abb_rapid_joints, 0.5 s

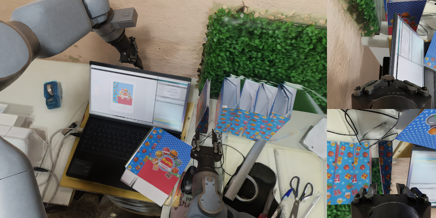R joints -43 64 -35 118 -135 16 -70, 479 -18 143, 94 5 -35, -6 100 1, 43. L joints -59 -63 124 -59 -74 0 59, 640 228 218, 12 -35 -93, -99 -7 -10, 0. Camera 98 55 930, 48 9 -87, 18 -98 0
T_ROB_R: MoveAbsJ [-43.3,63.5,-34.8,117.8,-134.9,16.5,-69.8], vmax, fine, tool0;
T_ROB_R: g_MoveTo 42.5;
T_ROB_L: MoveAbsJ [-58.8,-63.2,124.1,-59.1,-73.6,-0.5,59.5], vmax, fine, tool0;
T_ROB_L: g_MoveTo 0.0;

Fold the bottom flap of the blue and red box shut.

T_ROB_R: g_MoveTo 44.0;
T_ROB_L: MoveAbsJ [-60.6,-61.9,125.0,-63.7,-73.0,0.1,58.7], vmax, fine, tool0;
